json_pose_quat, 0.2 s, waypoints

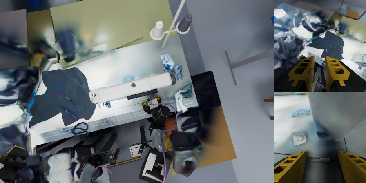R 304 -268 17, 79 8 -61, 11 -99 1, 71. L 240 333 401, 64 30 -70, 43 -90 0, 22. Camera 309 -182 952, 8 -2 -100, -24 -97 0
{"right": {"position": [0.304, -0.268, 0.017], "rotation": [0.019, -0.895, -0.054, -0.443], "gripper": 0.071}, "left": {"position": [0.240, 0.333, 0.401], "rotation": [0.083, -0.900, -0.204, -0.376], "gripper": 0.022}}

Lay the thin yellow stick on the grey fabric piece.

{"right": {"position": [0.297, -0.263, 0.009], "rotation": [0.023, -0.900, -0.042, -0.432], "gripper": 0.072}, "left": {"rotation": [0.083, -0.900, -0.203, -0.377]}}
